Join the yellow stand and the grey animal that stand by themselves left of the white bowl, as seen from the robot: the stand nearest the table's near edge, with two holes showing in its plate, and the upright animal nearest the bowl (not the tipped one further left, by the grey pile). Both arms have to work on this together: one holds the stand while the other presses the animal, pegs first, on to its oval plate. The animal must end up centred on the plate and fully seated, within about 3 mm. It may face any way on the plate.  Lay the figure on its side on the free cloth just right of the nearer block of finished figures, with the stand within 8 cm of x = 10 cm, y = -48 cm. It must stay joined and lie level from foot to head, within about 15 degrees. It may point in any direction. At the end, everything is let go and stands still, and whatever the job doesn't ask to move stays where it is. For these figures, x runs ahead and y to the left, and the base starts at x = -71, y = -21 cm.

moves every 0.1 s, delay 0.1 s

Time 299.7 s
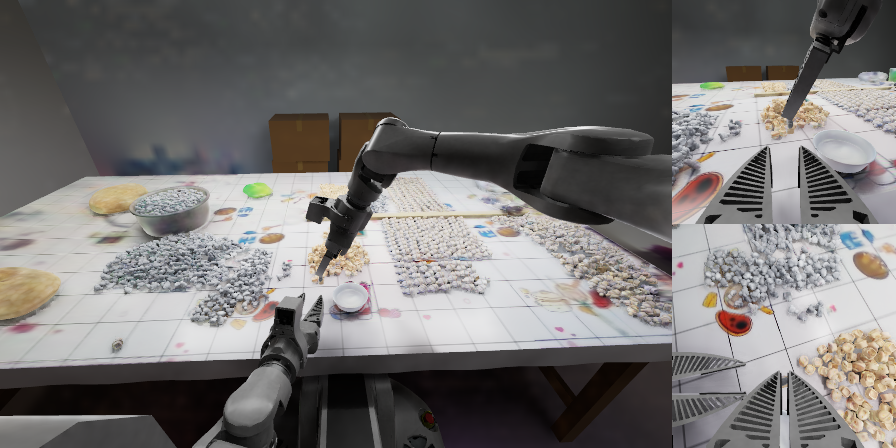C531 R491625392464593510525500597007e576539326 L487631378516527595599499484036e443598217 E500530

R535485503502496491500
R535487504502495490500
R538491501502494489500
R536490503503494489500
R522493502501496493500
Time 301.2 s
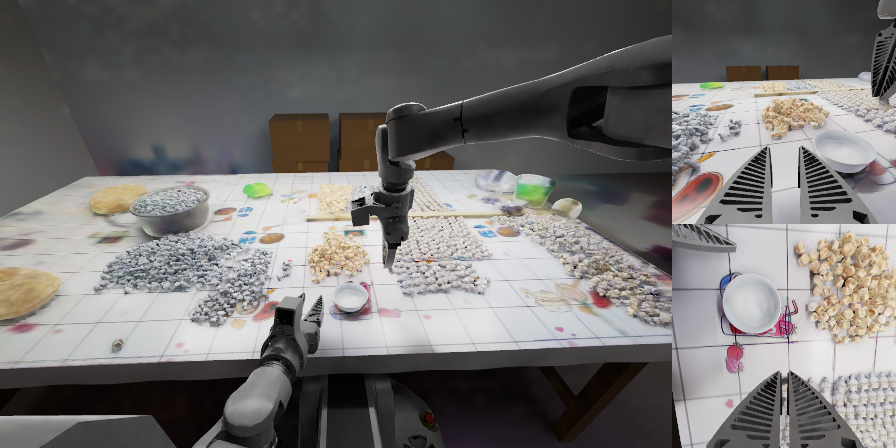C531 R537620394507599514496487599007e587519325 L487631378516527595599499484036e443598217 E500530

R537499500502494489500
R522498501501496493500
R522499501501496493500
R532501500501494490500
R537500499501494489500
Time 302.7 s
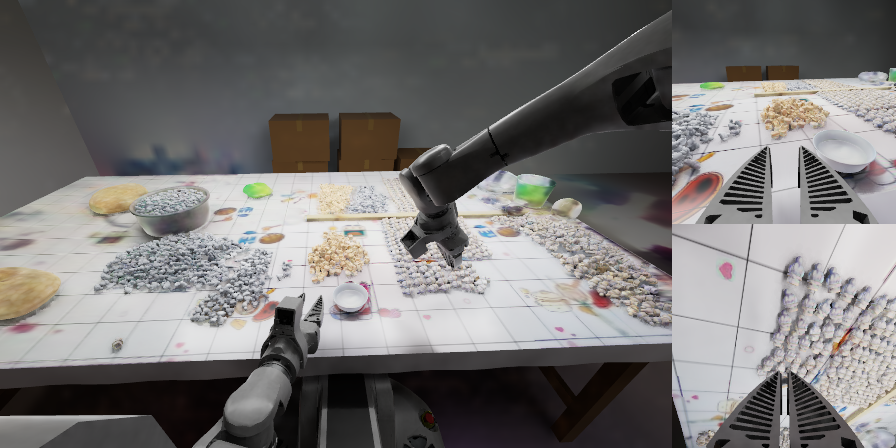C531 R583621395545585527464489593007e596508321 L488631378516527595599499484036e443598217 E500530

R532499503502494490500
R536499502502494489500
R521498502501496493500
R521500502501496493500
R530502503502494491500
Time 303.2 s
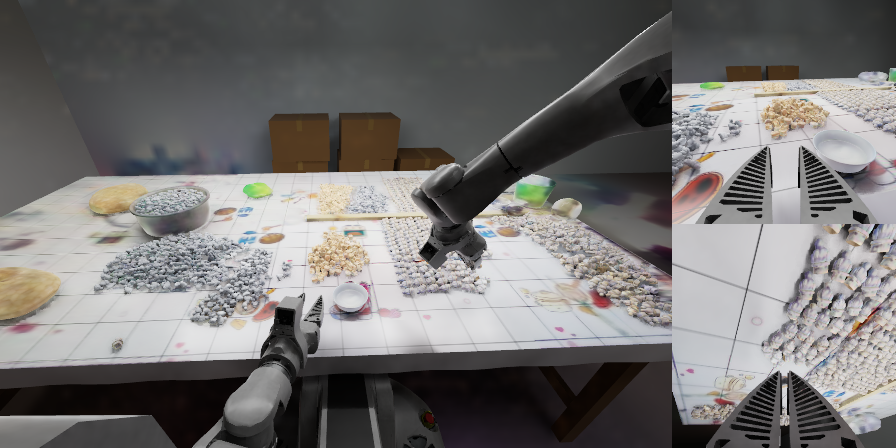C531 R597621396554577533455493589007e597507320 L488631378516527595599499484036e443598217 E500530

R533504501502494490500
R531508502502495491500
R531514502502496492500
R527516500501497494500
R526517500501497495500
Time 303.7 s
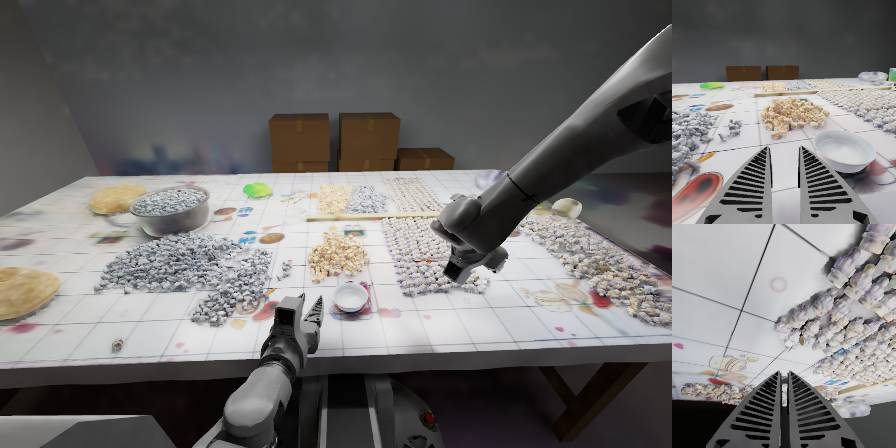C531 R613626397562567540447498585007e599509320 L488631378516527595599499484036e443598217 E500530

R525517501501497495500
R524517500500498495500
R516511500500499497500
R511510500501499497500e507515497
R511509501501498497500e508516497
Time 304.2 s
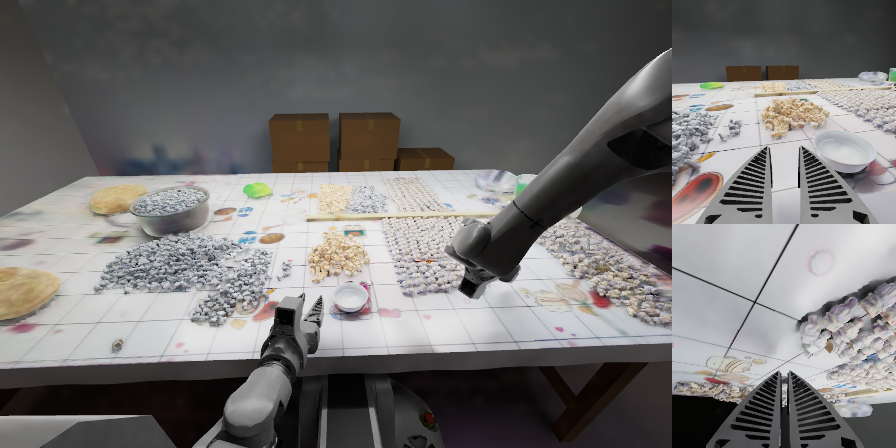C531 R623632397564563544443500582007e601515319 L488631378516527595599499484036e443598217 E500530

R512511496
R510508498
R507506500500499498500
R505506500
R502506501
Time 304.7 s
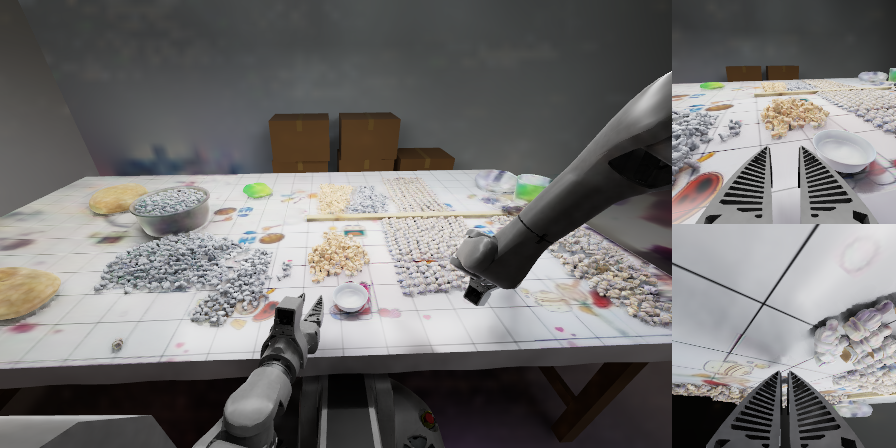C531 R627636397565561545443502582007e603520318 L488631378516527595599499484036e443598217 E500530

R501506502e504511497
R500504502e505510497
R503506497
R502505499
R501503500
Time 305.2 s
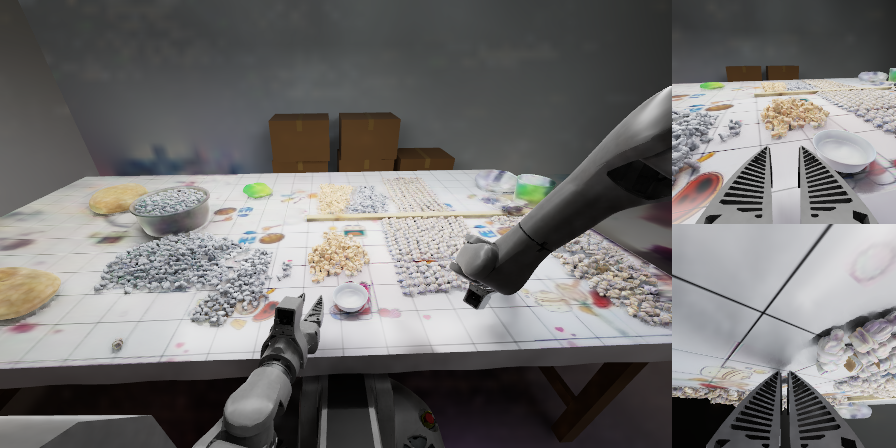C531 R627639397566561545442502582007e604523318 L488631378516527595599499484036e443598217 E500530

hold
hold
hold
hold
hold
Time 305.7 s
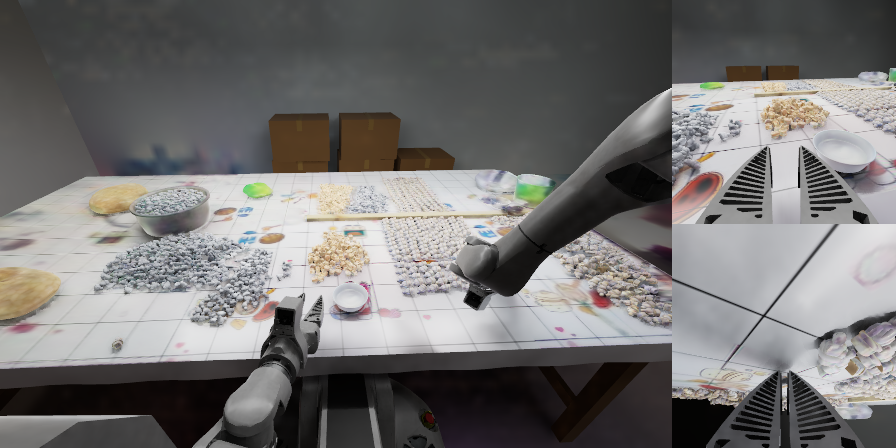C531 R628639397566560545442502581007e604524318 L488631378516527595599499484036e443598217 E500530

hold
R500499500500500500529
R500499500500500500529
R500500500500501500518
hold
hold
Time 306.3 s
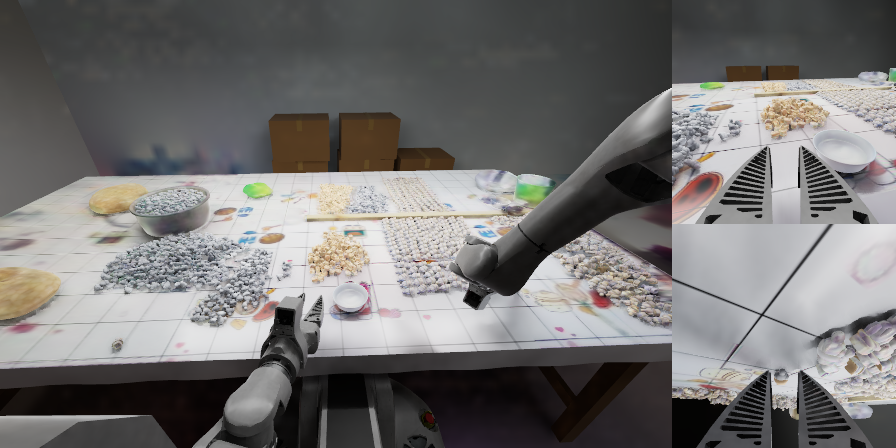C531 R628639397566560545442502582034e604524318 L488631378516527595599499484036e443598217 E500530

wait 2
R498497497
R496493496
R492483495
R490475493
R487465492
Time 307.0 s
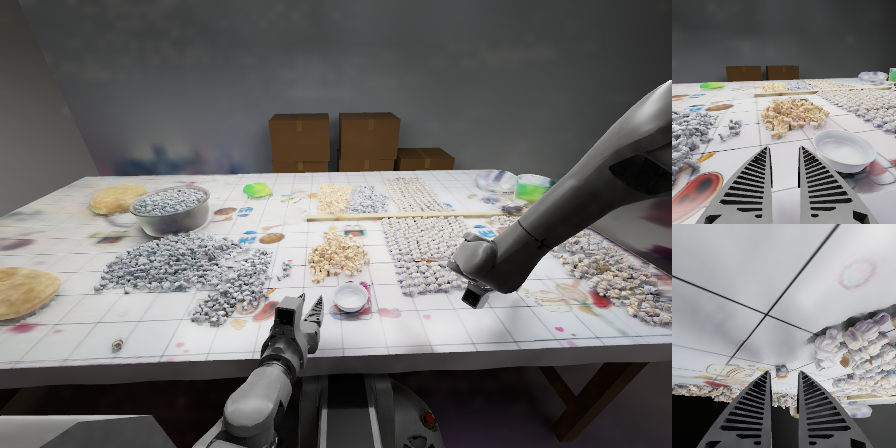C531 R625636395566561544443502582034e603520318 L488631378516527595599499484036e443598217 E500530

R485459490e504470495
R487463493e504475494
R489472496
R494484500
R497492502
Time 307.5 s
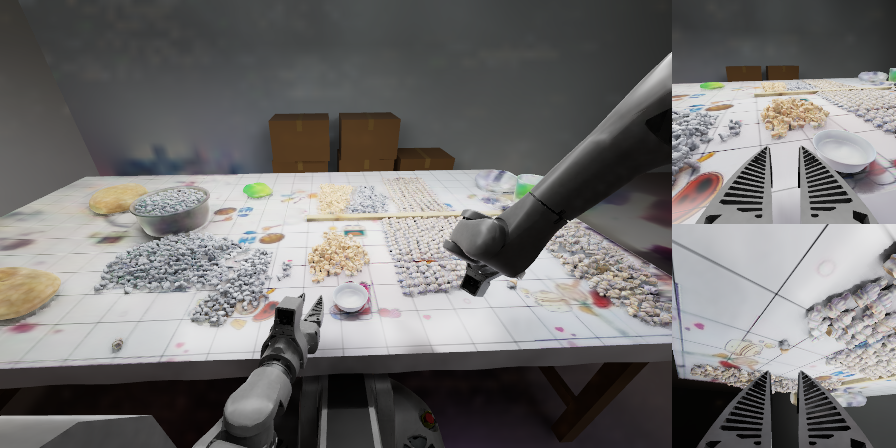C531 R619621390566561544443503582034e604509317 L488631378516527595599499484036e443598217 E500530

R499497502
R499498502
R499498502
R499498502
R500498502
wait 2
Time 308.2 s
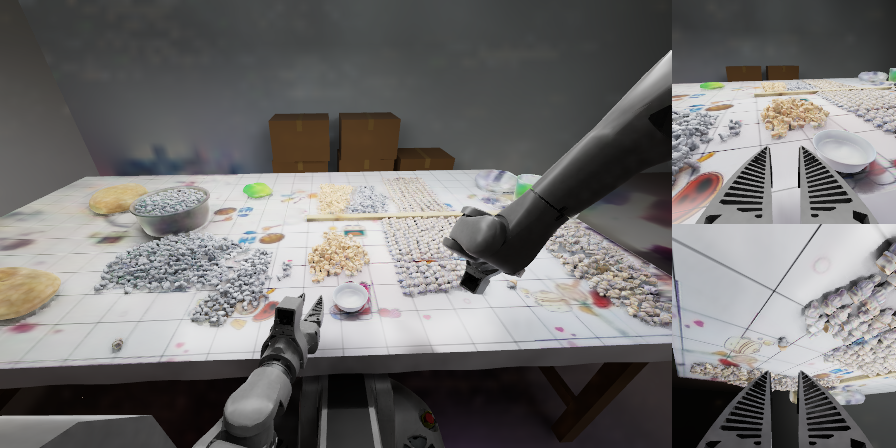C531 R619620391566561544443502582034e604508317 L488631378516527595599499484036e443598217 E500530

hold
hold
hold
hold
hold
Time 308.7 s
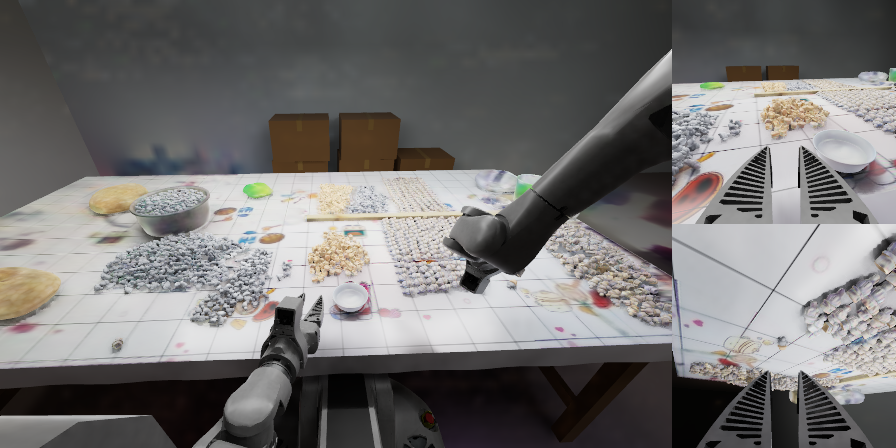C531 R619620391566560545443502582034e604508316 L488631378516527595599499484036e443598217 E500530

hold
hold
hold
hold
hold
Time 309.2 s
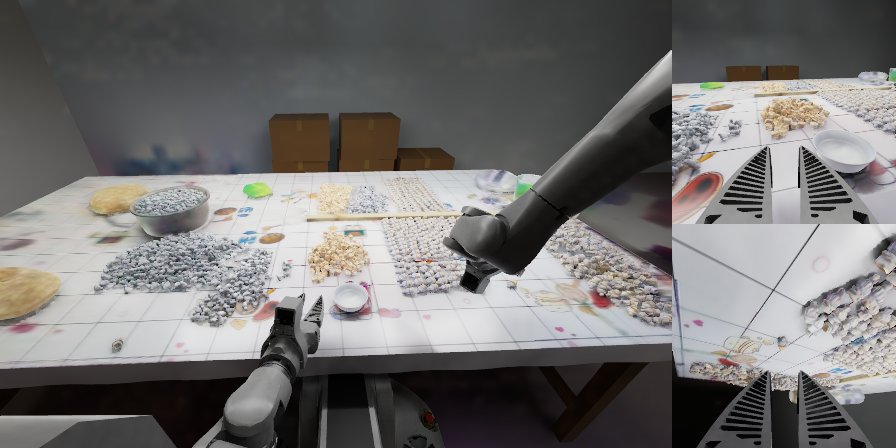C531 R619620391566561545443502582034e604508316 L488631378516527595599499484036e443598217 E500530

hold
hold
hold
hold
hold
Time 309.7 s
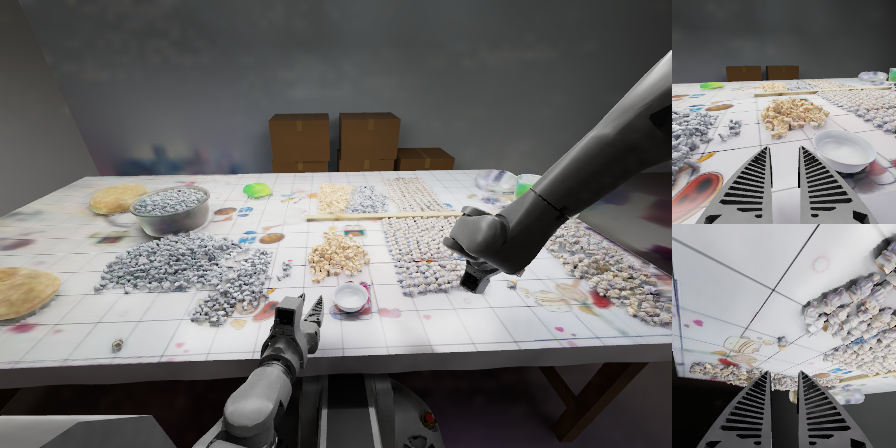C531 R619620391566561545443502582034e604508316 L488631378516527595599499484036e443598217 E500530

done
